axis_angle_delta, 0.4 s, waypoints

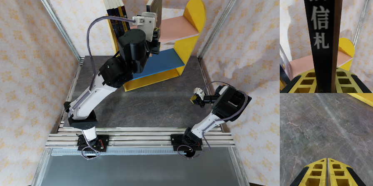R 274 -386 52, 33 66 -68, 89 -46 -1, 0. L 320 -49 570, 94 -34 5, -34 -93 10, 12. Camera -112 1 854, 48 0 -87, -1 -100 0

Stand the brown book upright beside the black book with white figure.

right rotation: 0.62 0.78 0.06 0.1
left position: 4.9 4.1 -2.8; rotation: 0.02 0.00 1.00 25.6; gripper: 0.0
